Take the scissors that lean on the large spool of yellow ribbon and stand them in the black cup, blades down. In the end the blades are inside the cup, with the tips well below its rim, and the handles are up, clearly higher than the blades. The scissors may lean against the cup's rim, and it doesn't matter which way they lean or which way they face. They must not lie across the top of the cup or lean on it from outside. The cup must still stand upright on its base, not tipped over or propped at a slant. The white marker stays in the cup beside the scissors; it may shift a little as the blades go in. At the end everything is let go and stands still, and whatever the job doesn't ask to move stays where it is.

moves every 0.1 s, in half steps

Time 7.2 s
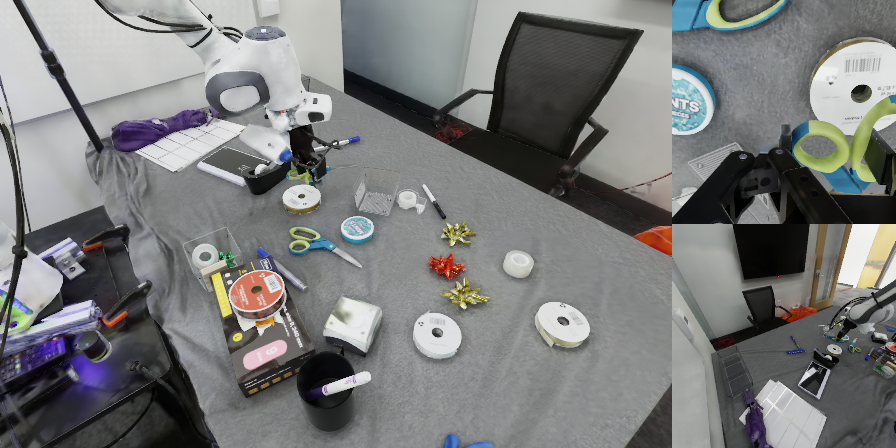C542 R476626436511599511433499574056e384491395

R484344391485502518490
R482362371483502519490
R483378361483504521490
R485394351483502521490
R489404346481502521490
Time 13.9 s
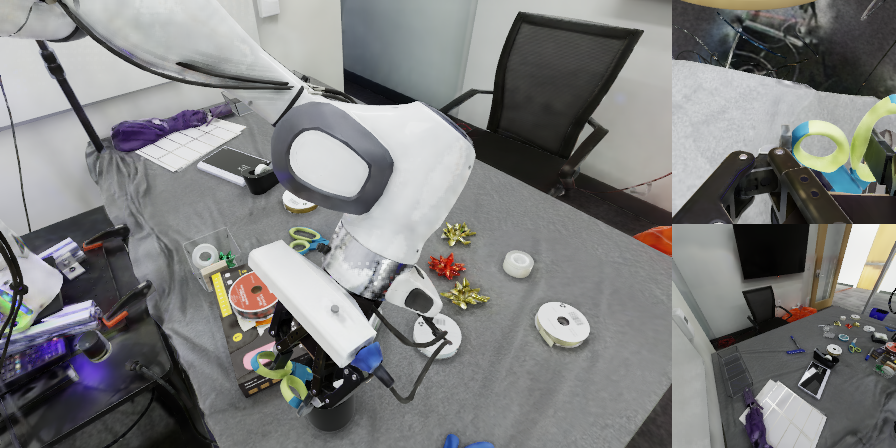C542 R479610302450580466435491575056e409509366

R500498500500500500514
R500498500500500500511
R500498500500500500511
R500498500500500500505
hold
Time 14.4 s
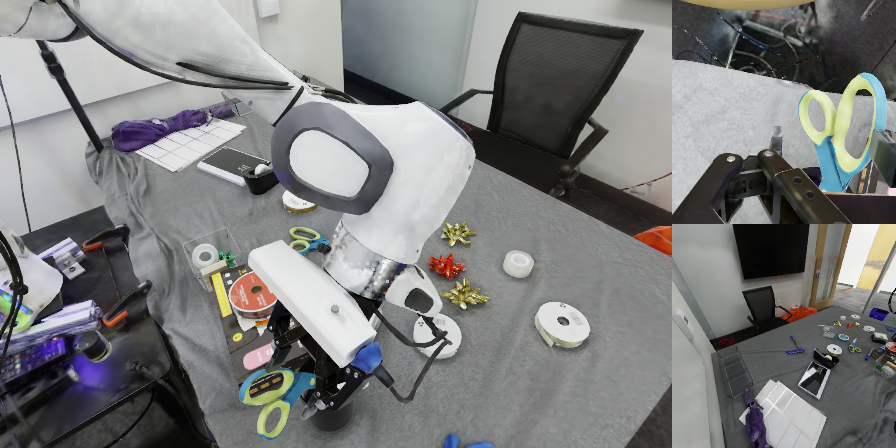C542 R479610302450580466435491575067e409509366

hold
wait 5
R506490504
R514482510
R527462523
R537448533
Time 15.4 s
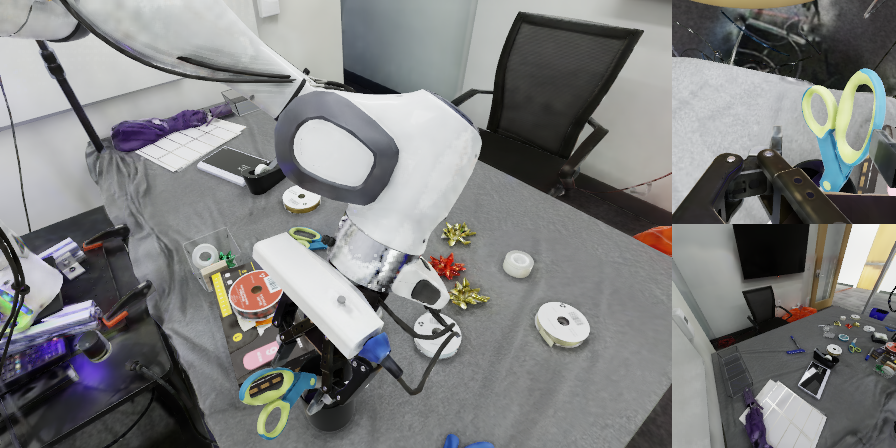C542 R482607303451580465434492575067e410509366

R550432546500500502521
R560426550500500504521
R558432546500500504518
R555446538498500504508
R541468523
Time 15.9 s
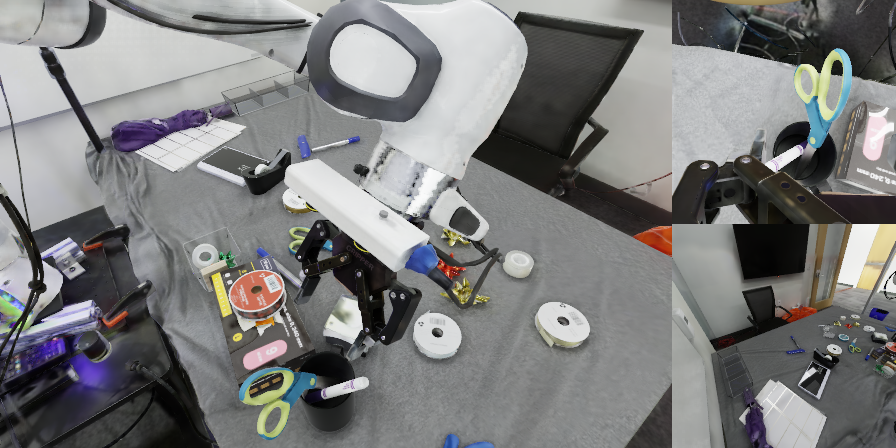C542 R491592312452581466434493575088e411512366

R530484513
R518498505
R510504500
R504508498
R502508500
